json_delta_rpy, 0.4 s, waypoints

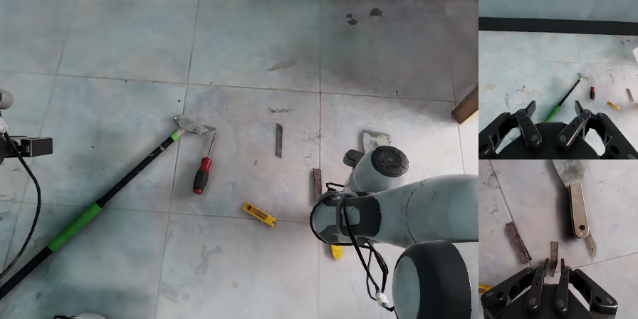R 368 -303 20, -1 -1 -100, -31 -95 1, 31. L 349 360 390, 47 -2 -88, 2 -100 3, 89. Camera 75 -49 1090, 36 3 -93, 8 -100 0

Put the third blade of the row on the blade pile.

{"right": {"position": {"x": 0.7, "y": 4.5, "z": -9.2}, "rotation": {"roll": 0.3, "pitch": -0.5, "yaw": -1.0}}}
